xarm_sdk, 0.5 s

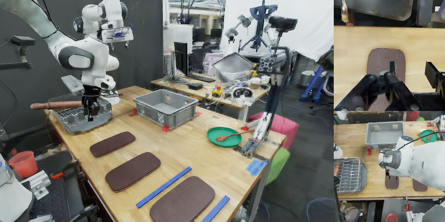R 301 245 214, -29 21 -93, -12 96 25, 50. Camera 219 -526 546, 51 75 -43, 81 -58 -5
arm.set_servo_cartesian([301.1, 245.2, 213.8, 164.9, -14.9, -169.2])
arm.set_gripper_position(482)

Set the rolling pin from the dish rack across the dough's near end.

arm.set_servo_cartesian([303.0, 334.6, 231.1, 159.6, -17.6, -168.2])
arm.set_gripper_position(546)
